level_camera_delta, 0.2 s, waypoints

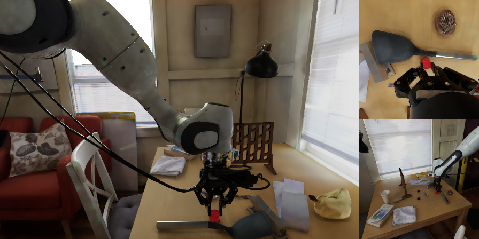R 100 416 506, -1 100 -1, -100 -1 -2, 31. Camera 458, -1 22 98, 100 3 0

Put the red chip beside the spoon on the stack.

R501500502500500499490
